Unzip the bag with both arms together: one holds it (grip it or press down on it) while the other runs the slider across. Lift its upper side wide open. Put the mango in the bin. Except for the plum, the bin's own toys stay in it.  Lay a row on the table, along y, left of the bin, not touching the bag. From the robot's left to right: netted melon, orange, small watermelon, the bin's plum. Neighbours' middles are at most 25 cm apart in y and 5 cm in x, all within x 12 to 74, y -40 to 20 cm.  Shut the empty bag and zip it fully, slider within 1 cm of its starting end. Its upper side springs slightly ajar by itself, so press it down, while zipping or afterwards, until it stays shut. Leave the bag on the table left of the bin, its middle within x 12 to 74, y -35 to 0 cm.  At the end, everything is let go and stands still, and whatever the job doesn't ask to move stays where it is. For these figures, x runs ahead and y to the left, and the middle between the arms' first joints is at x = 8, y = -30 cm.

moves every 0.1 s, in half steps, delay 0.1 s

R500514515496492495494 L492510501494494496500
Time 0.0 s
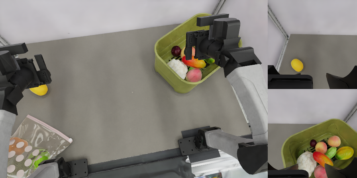C568 R562648354485564575598501519073 L412648325485563576598499520073

R498526529493484490494 L483520505488486492500
R494548551486472484500 L471534508480478485500
R494568562483464481500 L461550511471470480500
R498562551484468483500 L466546506475474483500
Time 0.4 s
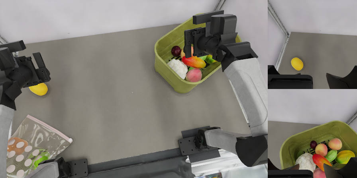C568 R561651359482567572596497526066 L410649326484568572597496525073

R498558551486464484500 L466542508478472484500
R495554557487460486500 L464540507478470484500
R496552550488466488500 L466538508480472485500
R498564549485464487500 L466544506478470486500
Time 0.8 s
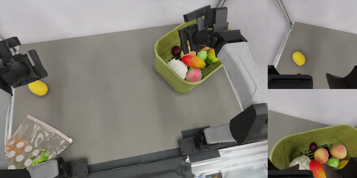C568 R561658368477573564590492542066 L405655327482577561592492538073

R497568552485460487500 L463546505476468484500
R498562551487464490500 L464540507478470486500
R496576541488470492500 L463544505476468486500
R496584535491476495500 L463546505475468487500
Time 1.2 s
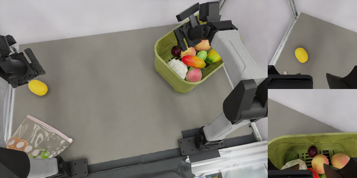C568 R560666376471578556581490557066 L401660328481585549586490551073

R496580530492482497500 L466542506477470488500
R498560516492488497500 L459550507475466487500
R502542504493492499500 L457554506471462484500
R503526503496496500500 L449560509469456485500
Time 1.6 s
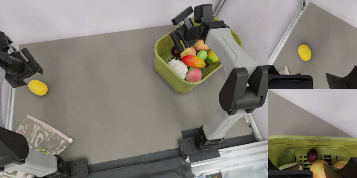C568 R559675381468579552576489564066 L395666330481593533575492566073

R504526500494498501500 L453564508469456485500
R505526498494498501500 L465550505478466490500
R505526498494498501500 L473546503486476493500
R504524498494498501500 L480540500489484496500
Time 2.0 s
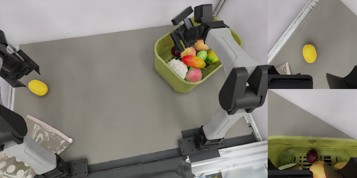C568 R559675381467579552575489565066 L390673331483597518563496578073

R501520497 L482542499489488496500
R501514497 L482544499489490496500
R501506497 L484542498490490498500
R501504497 L485538500493492499500
